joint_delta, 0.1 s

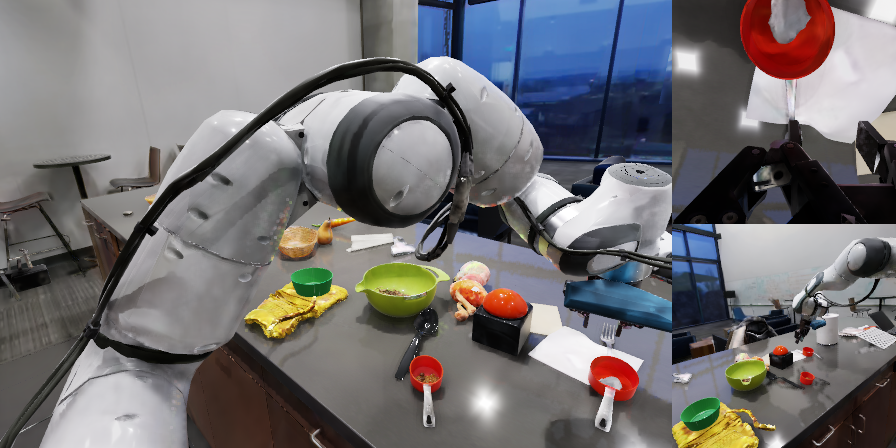R joints -24 32 4 -94 18 145 -42, 728 -248 101, 38 6 -92, -14 99 1, 47. Camera -34 -334 537, 66 68 -32, 71 -71 -6

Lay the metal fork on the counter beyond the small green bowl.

R485548516558511501460499
